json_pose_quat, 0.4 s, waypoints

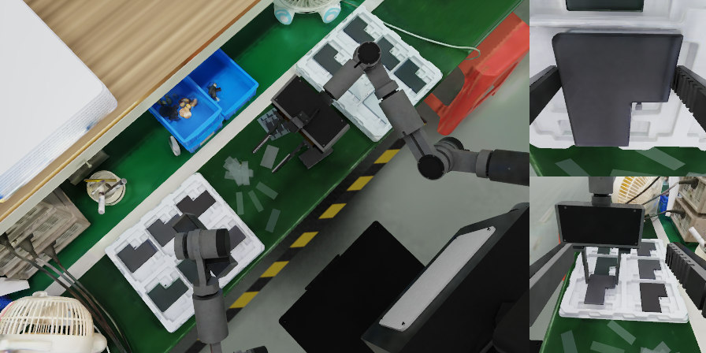R 464 12 259, 1 96 -30, 100 0 4, 56. L 433 214 34, -1 -17 -99, 100 -2 -1, 66. Camera 268 208 1187, 18 -17 -97, -70 -72 0
{"right": {"position": [0.464, 0.012, 0.259], "rotation": [0.409, -0.562, -0.576, -0.430], "gripper": 0.056}, "left": {"position": [0.433, 0.214, 0.034], "rotation": [0.056, 0.713, 0.696, -0.062], "gripper": 0.066}}

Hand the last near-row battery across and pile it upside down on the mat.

{"right": {"position": [0.467, 0.012, 0.270], "rotation": [0.467, -0.492, -0.568, -0.465]}, "left": {"position": [0.434, 0.215, 0.057], "rotation": [0.057, 0.712, 0.697, -0.061], "gripper": 0.054}}
